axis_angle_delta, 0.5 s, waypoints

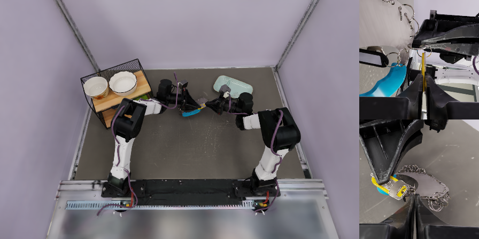R 397 -101 117, 44 89 -8, 90 -44 -1, 2. L 380 -52 124, 1 -99 -16, 3 -16 99, 4. Camera -165 16 960, 49 3 -87, 0 -100 -3

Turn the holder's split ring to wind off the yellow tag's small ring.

right position: 0.0 0.0 0.0; rotation: -0.17 0.99 -0.02 0.1; gripper: 0.0
left position: 0.1 0.5 0.1; rotation: -0.36 -0.39 0.85 0.2; gripper: 0.0
